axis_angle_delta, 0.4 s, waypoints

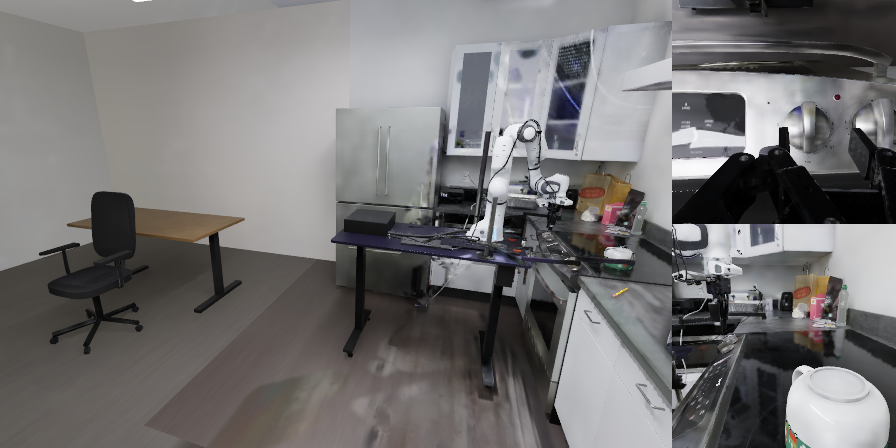R 349 159 67, -5 2 -100, 3 100 2, 50. Camera -268 -2271 687, -32 91 -27, 94 33 0

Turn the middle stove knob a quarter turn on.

position: -0.8 0.6 -2.9; rotation: 0.70 0.71 -0.01 0.7; gripper: 5.0
